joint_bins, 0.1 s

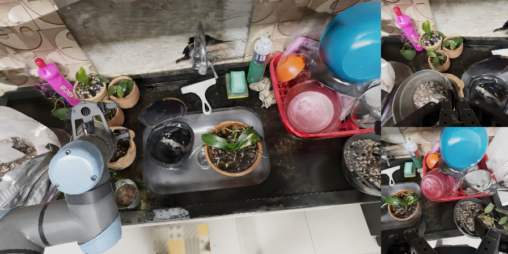R joints -73 -54 -113 -78 81 15, 373 -373 414, 45 -3 -89, 0 -100 3, 87. L joints -79 -60 -135 -40 97 -1, 413 281 279, 53 23 -82, 27 -96 -9, 7. Camera 154 6 895, 41 7 -91, 3 -100 -7

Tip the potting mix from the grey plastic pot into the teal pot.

128 128 128 128 128 128 254 128 128 128 127 129 132 0
